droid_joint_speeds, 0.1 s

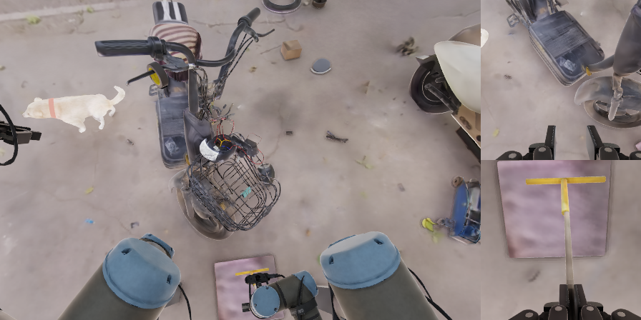R joints 21 -112 -152 -4 97 103, -19 -53 394, -11 -2 -99, 15 -99 0, 8. L joints -31 -71 -91 -103 65 80, 394 560 942, 42 -17 -89, -37 -93 0, 32. Camera 77 21 1467, 43 1 -90, 2 -100 0

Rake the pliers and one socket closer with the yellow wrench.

[-0.47, 0.92, -0.06, -0.90, 0.06, -0.26, 1.00, 0.00, 0.00, 0.00, 0.00, 0.00, 0.00, 0.64]
